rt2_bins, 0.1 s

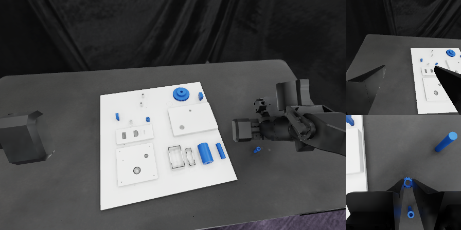R 376 -291 49, 45 -5 -89, -11 -99 0, 12. L 348 246 280, 77 -2 -64, -1 -100 2, 86. Camera 171 22 537, 51 -12 -85, -18 -98 4

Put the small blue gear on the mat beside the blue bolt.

0 128 128 123 128 128 128 236 128 128 128 128 128 128 0
